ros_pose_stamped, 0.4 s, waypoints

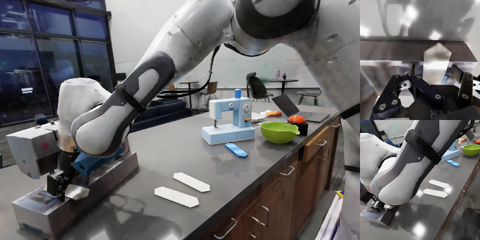R 609 442 92, 30 16 -94, -46 89 0, 79. Camera 31 491 414, 74 -63 -25, -66 -75 -7
pose: {position: {x: 0.6089, y: 0.4424, z: 0.0922}, orientation: {x: -0.234, y: 0.956, z: 0.042, w: 0.170}}
gripper: {position: 0.0788}

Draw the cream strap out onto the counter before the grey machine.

pose: {position: {x: 0.6115, y: 0.4454, z: 0.0987}, orientation: {x: -0.224, y: 0.957, z: 0.041, w: 0.179}}
gripper: {position: 0.0790}
